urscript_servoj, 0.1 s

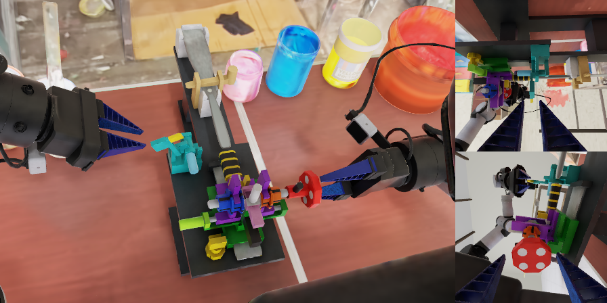R joints -24 -42 24 -59 -142 90 -125, 307 -118 236, 4 100 5, 16 4 -99, 77. L joints -45 46 -12 -64 104 91 -6, 429 146 269, -2 -80 -60, 100 -4 1, 24. Camera 38 198 856, 49 -26 -83, -28 -95 14
servoj([-0.4168, -0.7273, 0.4198, -1.0366, -2.4752, 1.5709, -2.1809]) # right
rq_move(66) # right
servoj([-0.7886, 0.8021, -0.2130, -1.1237, 1.8099, 1.5904, -0.1122]) # left
rq_move(196) # left

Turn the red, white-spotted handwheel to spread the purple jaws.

servoj([-0.4156, -0.7198, 0.4264, -1.0523, -2.4691, 1.5549, -2.1739]) # right
rq_move(64) # right
rq_move(197) # left
